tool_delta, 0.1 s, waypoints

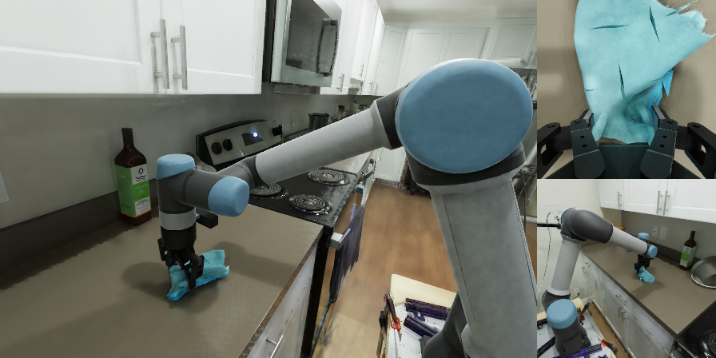R -180 454 510, 0 100 0, 83 0 -56, 55. Camera 480, 2 34 94, 100 -7 0

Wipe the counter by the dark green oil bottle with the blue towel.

R530495498500500499493
